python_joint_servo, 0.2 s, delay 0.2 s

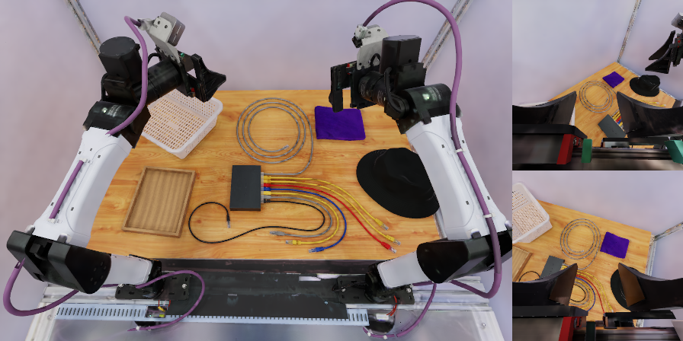R joints 14 86 100 -45 -2 -4, 405 -201 351, 83 24 -51, 31 -95 5, 85. L joints -13 80 87 -11 29 -1, 404 131 420, 74 -67 -7, -66 -75 6, 84. Camera -113 8 855, 50 2 -86, 2 -100 -1
right.servo_j([0.247, 1.496, 1.753, -0.782, -0.034, -0.075])
right.gripper.move(0.085)
left.servo_j([-0.219, 1.398, 1.520, -0.194, 0.513, -0.017])
left.gripper.move(0.084)

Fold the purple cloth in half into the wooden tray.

right.servo_j([0.218, 1.571, 1.690, -0.757, -0.068, -0.352])
right.gripper.move(0.075)
